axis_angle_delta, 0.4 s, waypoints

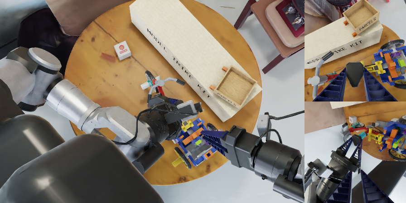R 316 -70 316, -23 78 -58, -14 -61 -78, 21. L 329 34 225, 67 -2 -75, -30 -92 -24, 36. Camera 166 -33 1312, 11 12 -99, 74 -67 0

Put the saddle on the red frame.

right position: 0.0 0.0 0.0; gripper: 2.1
left position: -0.1 -0.1 0.0; rotation: 0.04 0.26 -0.97 26.1; gripper: 0.1
